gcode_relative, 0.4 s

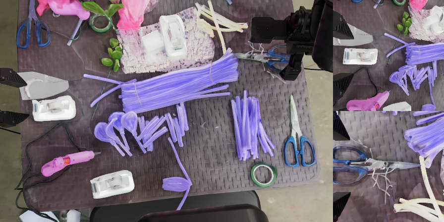R 458 -308 19, 0 0 -100, 99 -15 0, 93. L 383 321 135, 1 -42 -91, -100 -2 0, 65. Camera 155 23 1055, 18 -2 -98, -10 -99 0

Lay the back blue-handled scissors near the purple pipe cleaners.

T1 G91 G1 X-0.1 Y-0.3 Z-6.0 A-0.1 B-0.4 C0.2 S47.0
T2 G91 G1 X0.0 Y0.0 Z0.0 A0.0 B0.0 C0.0 S65.5
